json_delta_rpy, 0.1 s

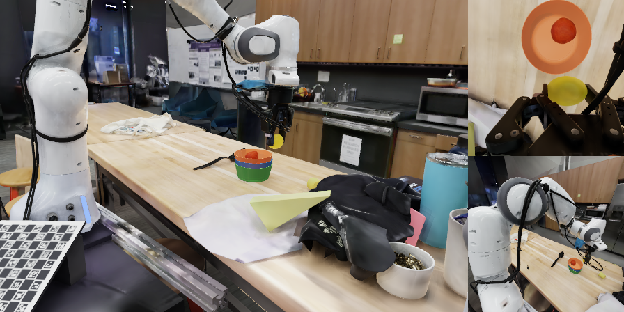R 486 -298 127, -1 3 -100, 100 3 -1, 58. Camera -303 -841 344, 72 64 -27, 67 -74 1

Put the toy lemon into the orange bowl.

{"arm": {"position": {"x": -1.5, "y": 5.6, "z": -0.3}, "rotation": {"roll": 0.1, "pitch": -0.2, "yaw": -1.8}, "grip": 0.20}}
